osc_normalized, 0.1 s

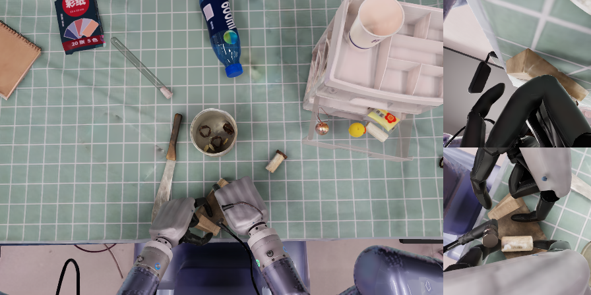R 297 -24 39, -16 35 -92, 91 42 0, 44, tips 0 91 124, -12 128 146, -13 78 80, -33 85 79, -50 86 72. L 253 14 33, -16 -84 -52, 94 4 -34, 36, tips 15 93 121, 35 125 144, 29 86 80, 43 86 70, 61 88 61. Camera 347 -27 801, 11 2 -99, 3 -100 -2

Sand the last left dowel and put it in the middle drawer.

[0.004, -0.005, 0.000, 0.000, 0.000, 0.000, 1.00, 0.000, 0.000, 0.000, 0.000, 0.000, 0.000, 0.000, 0.000, 0.000, 0.000, 0.000, 0.000, 0.000, 0.000, 0.000, 0.000, 0.000, 0.000, 0.000, 0.000, 0.000, 0.17, 0.000, 0.000, 0.000, 0.000, 0.000, 0.000, 0.000, 0.000, 0.000, 0.000, 0.000, 0.000, 0.000, 0.000, 0.000]
